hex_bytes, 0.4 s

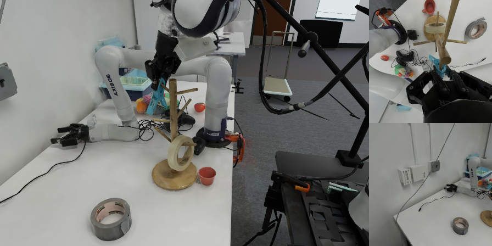R -77 240 688, -28 93 23, -63 0 -78, 33. Camera 561, 0 48 88, 100 0 0

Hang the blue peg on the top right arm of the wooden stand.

802800800800800800FFF
